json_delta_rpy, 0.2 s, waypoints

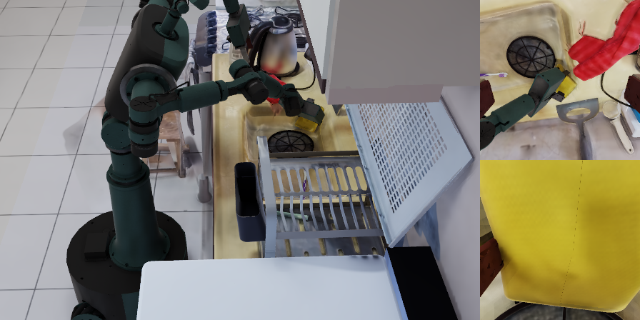R 732 104 -39, 39 47 -79, 78 -62 1, 70. L 503 139 229, 30 -5 -95, 19 98 1, 86. Base. Head 20 49. Camera 379 -1677 1270, 4 76 -64, 100 -5 0

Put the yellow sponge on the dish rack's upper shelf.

{"right": {"position": {"x": -2.4, "y": -3.7, "z": 10.9}, "rotation": {"roll": 0.0, "pitch": -0.1, "yaw": 0.0}, "grip": 0.75}, "left": {"rotation": {"roll": 0.0, "pitch": 0.1, "yaw": 0.0}}, "head": {"pan": -0.1, "tilt": -0.1}}
